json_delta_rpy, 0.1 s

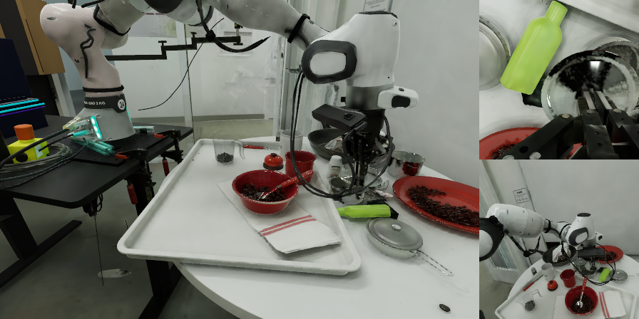R 798 -87 97, 14 6 -99, -50 87 -1, 3. Camera 636 -673 362, -22 89 -41, 97 25 0

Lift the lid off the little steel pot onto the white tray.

{"arm": {"position": {"x": -10.4, "y": -23.4, "z": 9.3}, "rotation": {"roll": -0.2, "pitch": -0.1, "yaw": -1.2}, "grip": 0.00}}
